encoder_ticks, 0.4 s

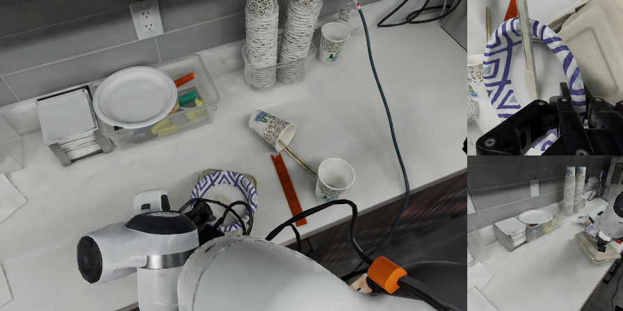R joints -11 -14 31 -154 -45 127 38, 389 -8 108, 13 -64 -75, -17 74 -66, 14. Camera 99 131 907, 42 -31 -85, -58 -81 0
1922,1889,2396,293,1537,3495,2486,14

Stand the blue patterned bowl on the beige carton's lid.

1914,1917,2403,300,1509,3507,2512,15
